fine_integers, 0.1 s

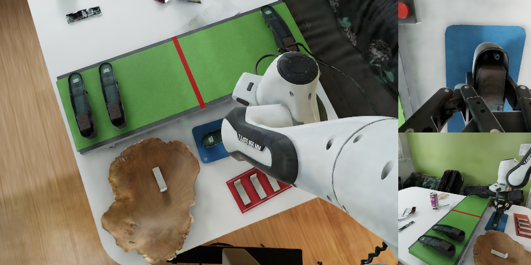R 532 20 49, -1 0 -100, -93 -36 0, 40. Camera 298 178 854, 24 0 -97, 5 -100 1
53185,1988,4870,25878,-17762,-68,3998

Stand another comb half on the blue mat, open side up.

53203,1943,4874,25874,-17758,-55,618
